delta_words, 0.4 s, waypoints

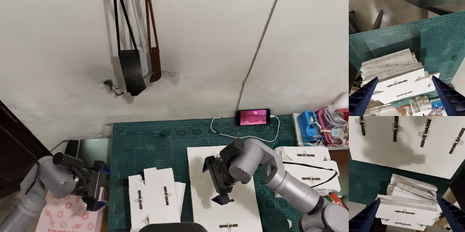R 137 1040 302, -23 97 4, 28 11 -95, 103. L -239 1040 290, 30 94 15, 7 -17 98, 103. Camera 1236, 1 87 50, 100 -1 0

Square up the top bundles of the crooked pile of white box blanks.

R left 8 down 7 near 6 tipnear 2 cw 5 tipleft 1 L right 3 down 8 near 13 tipnear 3 ccw 2 tipright 2
